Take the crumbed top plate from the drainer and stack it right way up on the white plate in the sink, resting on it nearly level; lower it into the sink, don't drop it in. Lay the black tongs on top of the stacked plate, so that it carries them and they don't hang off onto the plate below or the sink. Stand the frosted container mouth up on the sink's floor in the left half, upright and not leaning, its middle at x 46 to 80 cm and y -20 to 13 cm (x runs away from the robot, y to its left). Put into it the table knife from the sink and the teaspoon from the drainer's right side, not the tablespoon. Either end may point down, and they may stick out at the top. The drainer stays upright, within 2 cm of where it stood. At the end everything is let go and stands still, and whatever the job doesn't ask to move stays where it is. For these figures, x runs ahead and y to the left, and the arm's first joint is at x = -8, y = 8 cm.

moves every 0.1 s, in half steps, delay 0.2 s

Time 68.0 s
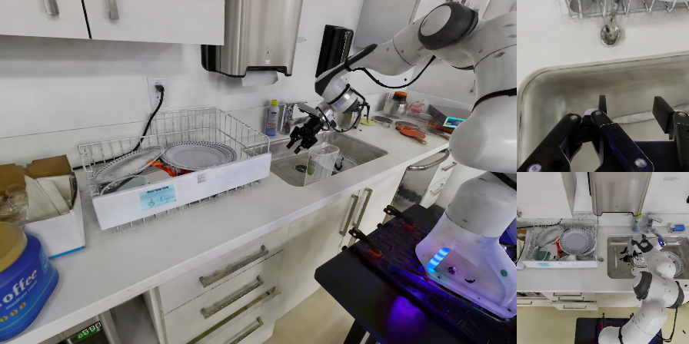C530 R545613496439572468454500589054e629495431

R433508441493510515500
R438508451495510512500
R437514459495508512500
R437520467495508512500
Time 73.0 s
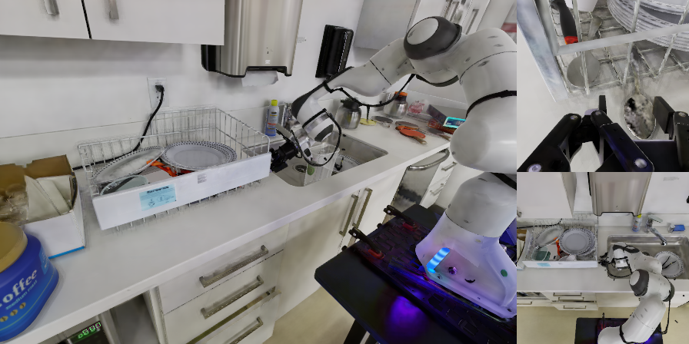C530 R513627472423557471466503594054e622506436

R492522521504504502500
R494518521504504500500
R493518519504504500460
R493518517504504500460
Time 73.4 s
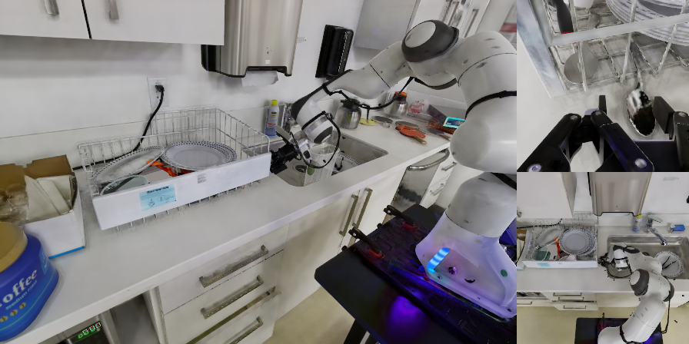C530 R512629472423557471467503594054e622508437

R493518515504502500460
R494518506502502500460
R498518498502500498467
R504526494500500496475
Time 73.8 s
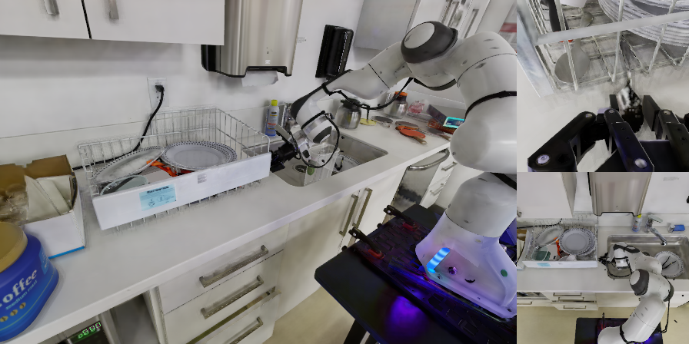C530 R511628475422557473468501595029e622508437

R524518496500500496481
R540506499500500496482
R565498507500500494483
R587490513500500494484
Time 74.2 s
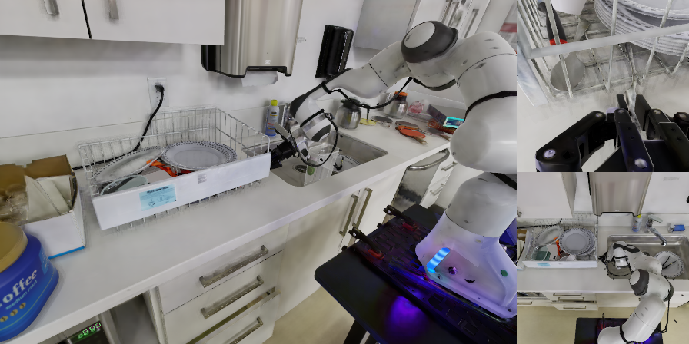C530 R510627476421556474468500595016e622508437

R606484516500500494487
R613482509498498494491
R602478498498496494493
R602462496498494494494
